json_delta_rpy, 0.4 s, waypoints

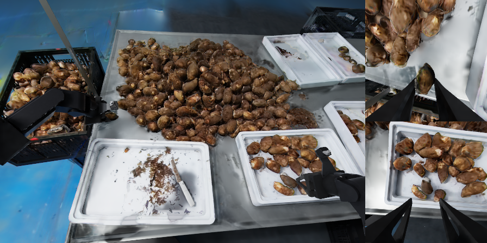R 303 -683 143, 39 -1 -92, 9 -99 5, 58. L 629 20 70, 28 -35 -89, -96 -6 -28, 37. Camera 185 -206 714, 53 -11 -84, -8 -99 8

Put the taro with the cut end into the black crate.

{"right": {"position": {"x": 0.3, "y": -0.1, "z": 0.1}, "grip": 0.59}, "left": {"position": {"x": -1.1, "y": 99.0, "z": 30.4}, "rotation": {"roll": -11.8, "pitch": 0.7, "yaw": 23.1}, "grip": 0.32}}
